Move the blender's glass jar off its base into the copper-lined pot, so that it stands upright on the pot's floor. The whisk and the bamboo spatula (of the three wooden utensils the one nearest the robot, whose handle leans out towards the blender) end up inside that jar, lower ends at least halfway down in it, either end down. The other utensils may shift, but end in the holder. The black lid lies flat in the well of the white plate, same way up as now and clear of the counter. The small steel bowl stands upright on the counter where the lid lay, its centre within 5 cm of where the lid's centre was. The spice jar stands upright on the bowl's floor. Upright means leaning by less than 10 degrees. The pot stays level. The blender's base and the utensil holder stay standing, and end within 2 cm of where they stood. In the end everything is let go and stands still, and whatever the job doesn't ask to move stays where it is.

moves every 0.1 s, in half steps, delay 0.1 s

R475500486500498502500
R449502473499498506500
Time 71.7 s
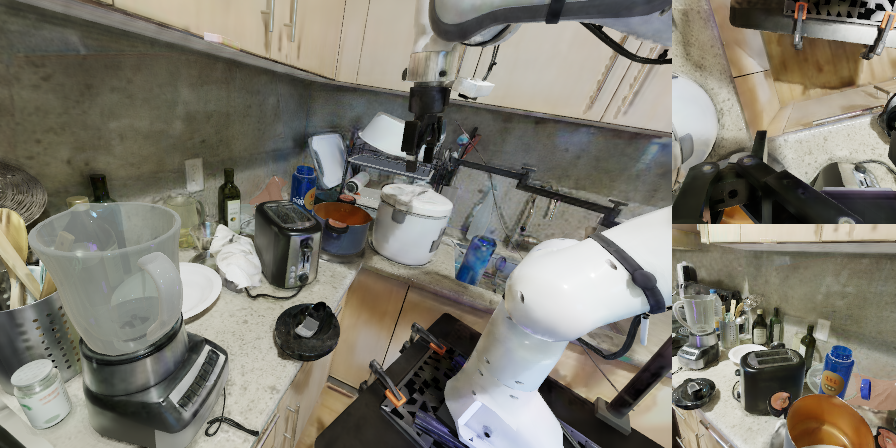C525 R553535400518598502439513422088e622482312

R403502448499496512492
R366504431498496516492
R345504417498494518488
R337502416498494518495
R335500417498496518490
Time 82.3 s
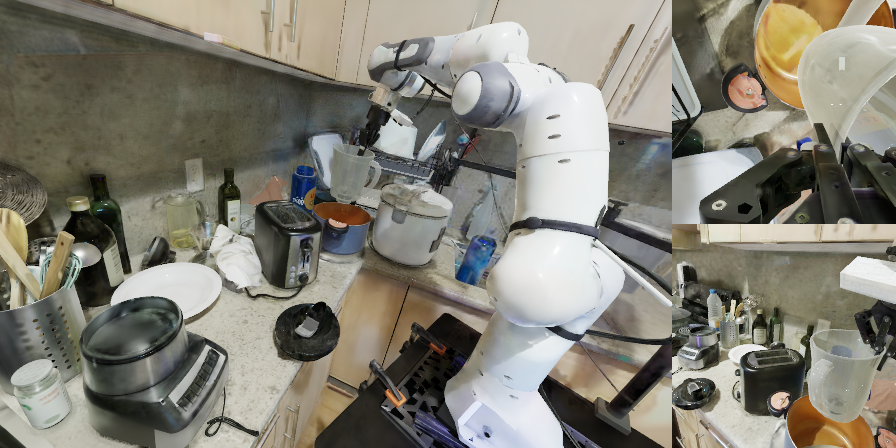C525 R531549501477597501446488416008e579492385

R502506499
R502506500
R502504500
R502504500
R500504500
R500504500
R498504500
hold
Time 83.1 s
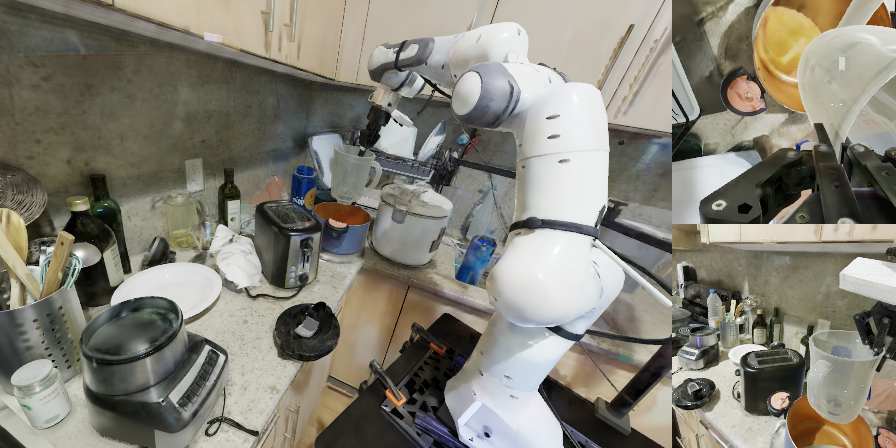C525 R531550501478597500446488417008e579492385

hold
hold
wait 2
R497524505
R492548508
R491586512
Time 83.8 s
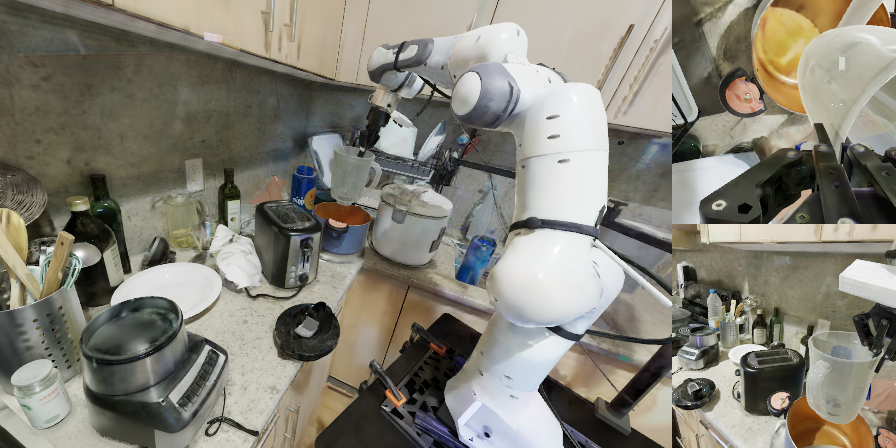C525 R531551501478598500446488417008e579493385

R490616514
R493634511
R497638505
R498632500
R497624497
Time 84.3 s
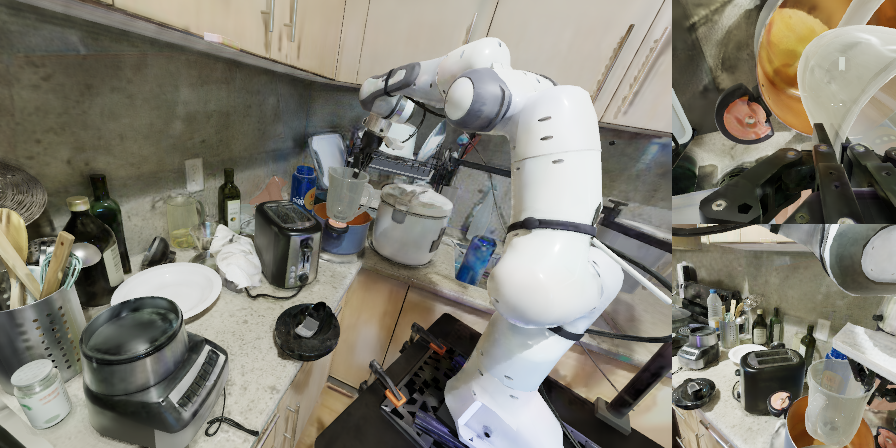C525 R530573503478598500446488417008e577495387

R495598495
R493574494
R493552494
R493540494
R493522494
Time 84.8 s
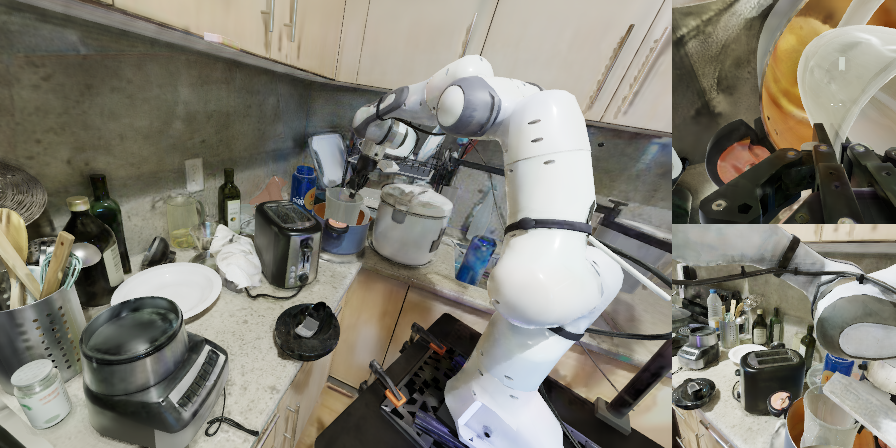C525 R531592503479598500445488417007e576498390

R496512493
R496512493
R496512493
R496512491500496502527
R498510489500498502527
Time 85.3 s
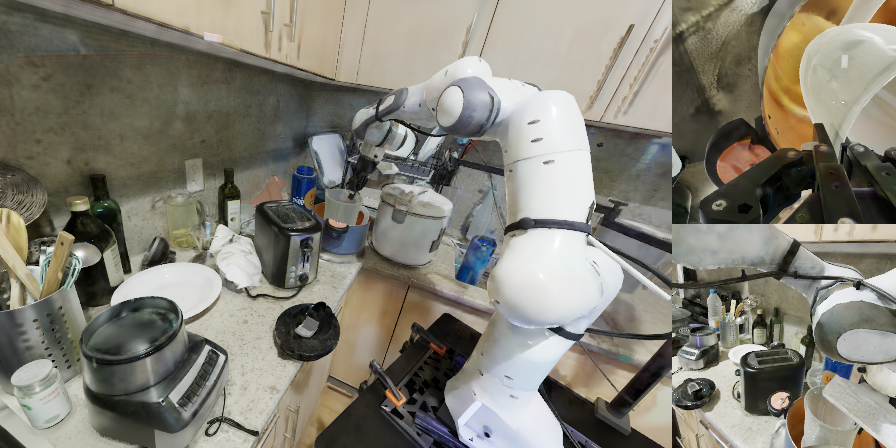C525 R530592503478598501446488417008e576498390

R502510490498498500527
R507514489499498498517
R510518492499498498508
R511518498
R510514502
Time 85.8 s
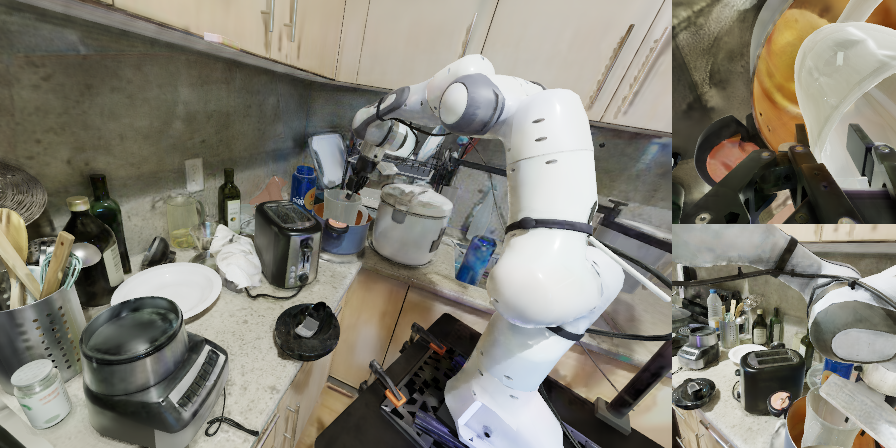C525 R529592502476597500447487416034e576497389

R505508505
R502504507
R501502506
R499502506
R499502504
R499502504
R501502504
R501502504
R501502504
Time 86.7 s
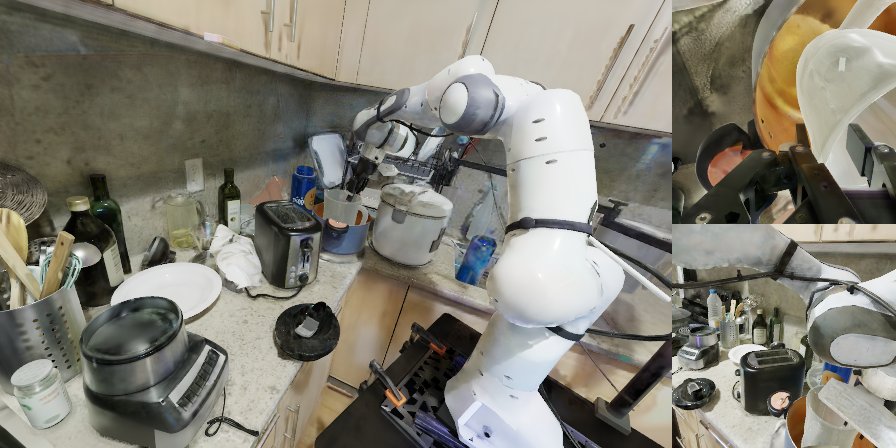C525 R530593502477597500447487416034e576497390

R499502504
R499502504
R499500504
R499500504
R499498504
hold
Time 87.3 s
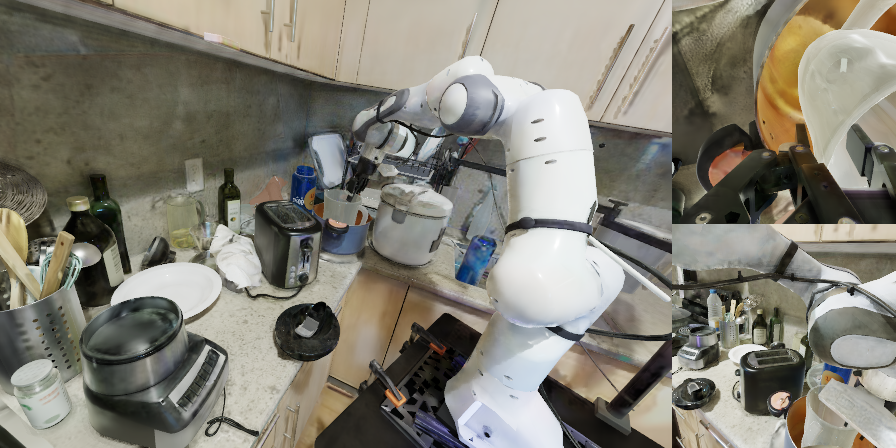C525 R530594502477597500447488416034e576497390

hold
hold
R506474499
R513446499
R512400482
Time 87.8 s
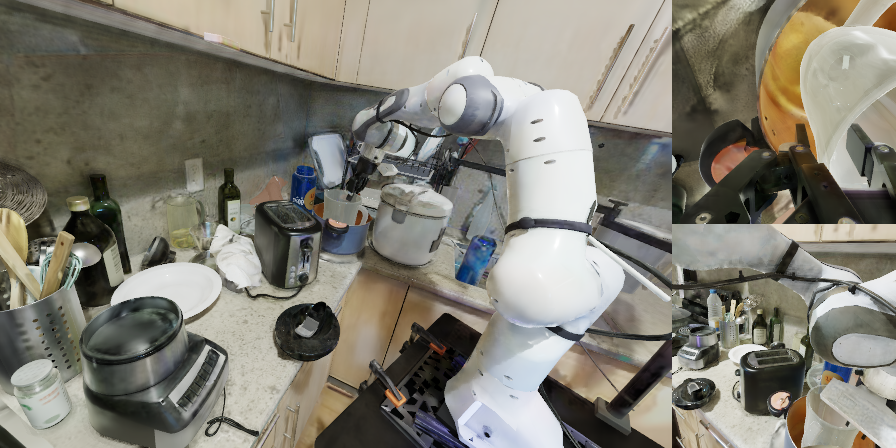C525 R530592503477597501447489416034e576497389

R511360462
R479358417497500505500
R449372379496498509500
R422400347495496511500
R408422326495494511500
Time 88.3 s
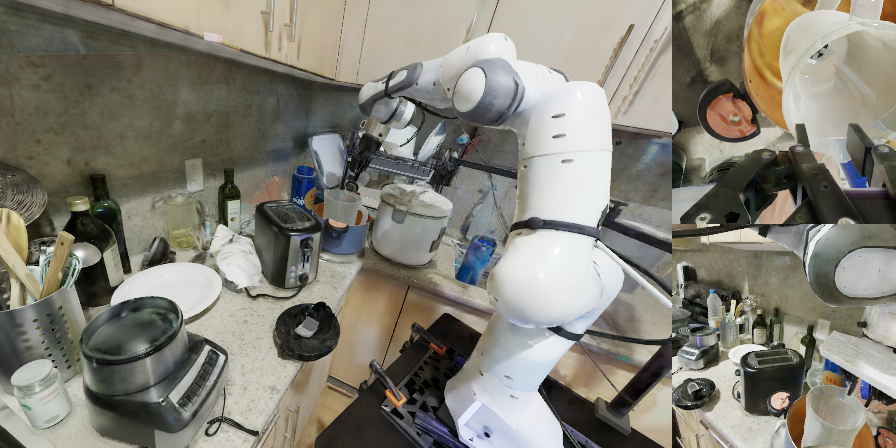C525 R526571497474597502449488415034e579490382

R408436317495494511500
R412440318497496514500
R415446323499498514500
R415450323498498516500
R413458323498498516500
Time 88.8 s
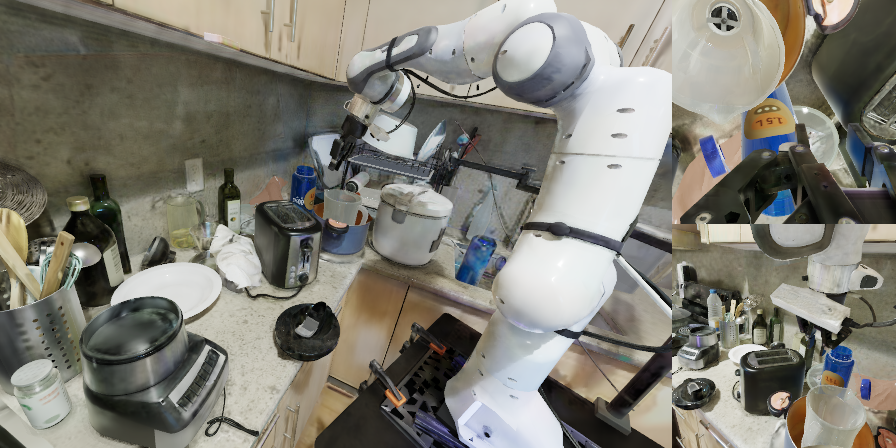C525 R507559473469595499455485412034e582481366

R413464323498498518500
R413474323500496518500
R415482323499496520500
R415490323497496520500
R416496326498498518500
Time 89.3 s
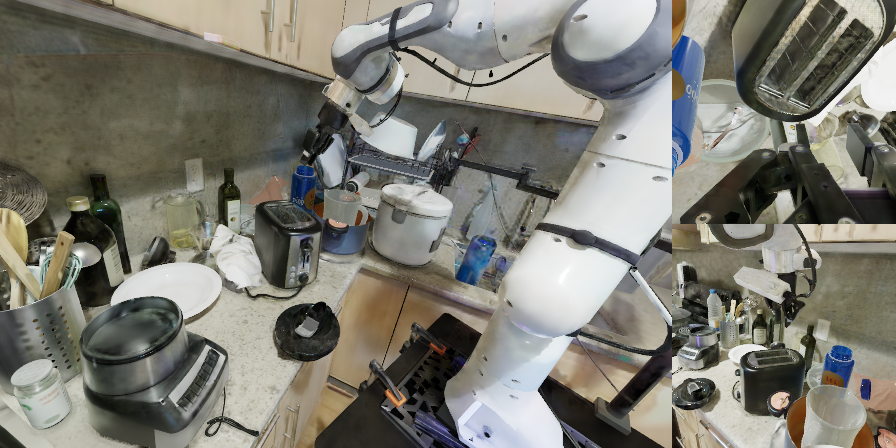C525 R484550441460592498463481409034e586476351

R418498328498498518500
R419500330498498518500
R421500333498496518500
R422502337498496518500
R421502339498498518500
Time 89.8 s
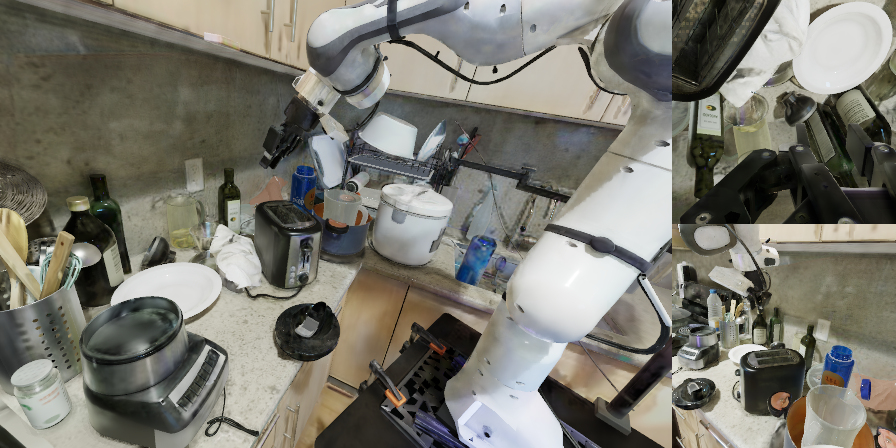C525 R463549411451587495471478407034e589475342

R421502341498498516500
R421502343498498516500
R420502345498498516500
R417504348498498516500
R414506352496496516500
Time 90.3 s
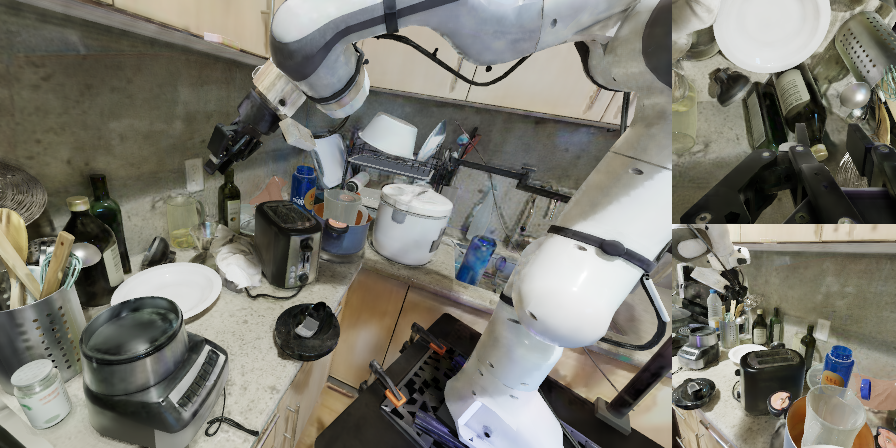C525 R445547384443582494478477405034e588475338

R409516355496496516500
R402522359497496514500
R396538370496498509500
R391552379497500505500
R407556408
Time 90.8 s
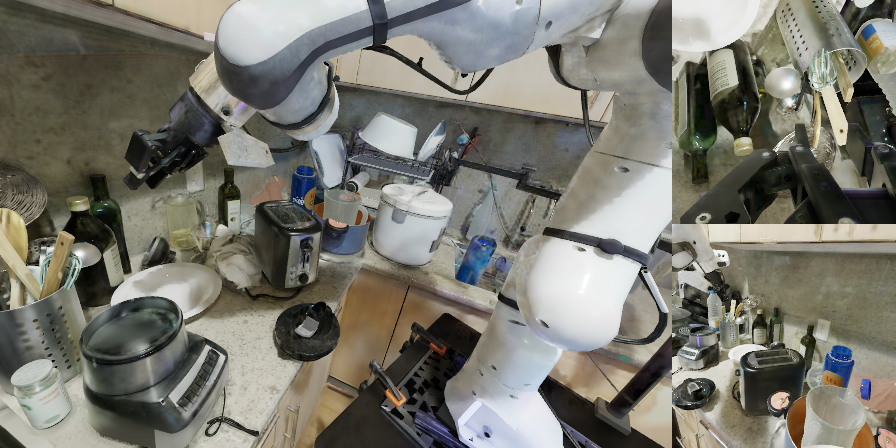C525 R426549352435576491485476404034e580476338

R422552432496504501500
R451536466496504501500
R473518485
R490506498
hold
